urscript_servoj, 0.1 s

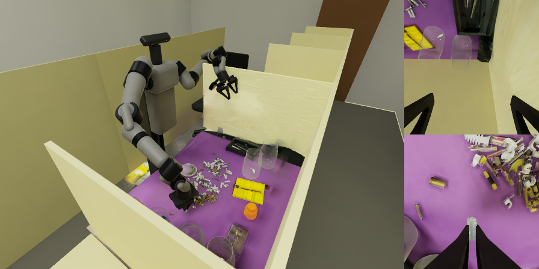R joints -44 47 -37 -58 -74 -69 -37, 447 -384 57, -1 0 -100, 35 94 0, 7. L joints 46 105 106 -139 8 -43 -80, 360 172 343, 57 3 -82, -2 100 3, 89. Camera 785 -761 769, -46 69 -56, 83 56 0
servoj([-0.7633, 0.8119, -0.6425, -1.0106, -1.3000, -1.2068, -0.6399]) # right
rq_move(235) # right
servoj([0.8008, 1.8392, 1.8585, -2.4188, 0.1412, -0.7485, -1.3963]) # left
rq_move(4) # left

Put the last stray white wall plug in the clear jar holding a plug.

servoj([-0.7632, 0.8280, -0.6567, -1.0321, -1.2803, -1.1831, -0.6451]) # right
rq_move(255) # right
